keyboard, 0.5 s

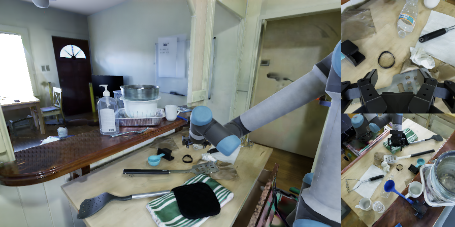R 133 384 748, 7 76 65, 100 -4 -6, 69. Camera 525, 0 28 96, 100 -2 0

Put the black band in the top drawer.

> a25 f66 w50 i7 e10
